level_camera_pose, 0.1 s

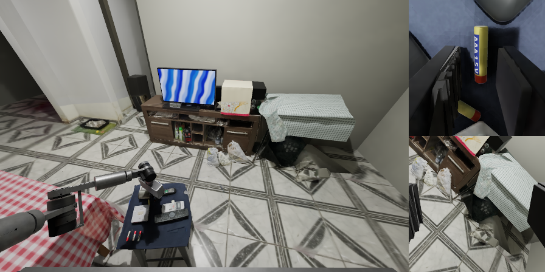R 516 59 269, -1 47 88, 77 -57 30, 72. L -306 797 479, -4 100 7, 85 7 -51, 23. Base. Camera 822, 0 58 81, 100 1 0
R629515317499547588577443530072 L424699370496600507585507449023 B500500500

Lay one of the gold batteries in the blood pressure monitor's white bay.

L424700370496600507586508449023
